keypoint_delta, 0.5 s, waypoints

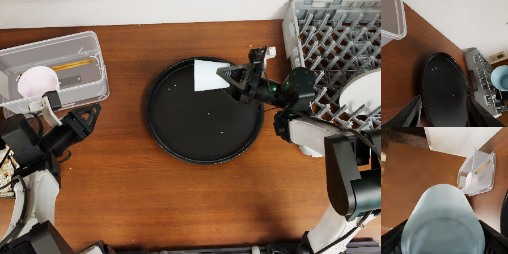R 77 675 396, -95 -3 32, 3 98 18, 64. L -240 716 324, 52 31 79, 61 -78 -10, 46. Camera 893, 0 93 37, 100 0 0

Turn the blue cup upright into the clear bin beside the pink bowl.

R465524498508500520494492486 L542519529522456476581473458
